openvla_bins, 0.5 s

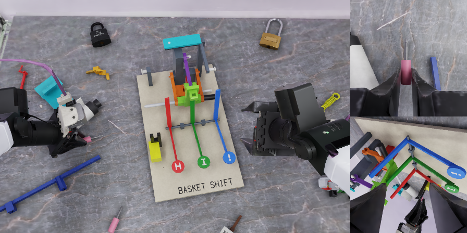R 166 20 779, -17 -7 98, -5 100 7, 60. L -236 57 874, 73 1 68, 36 84 -40, 13. Camera 868, -1 -42 -91

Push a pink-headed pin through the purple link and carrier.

128 128 128 128 128 128 173 128 128 128 128 128 128 0
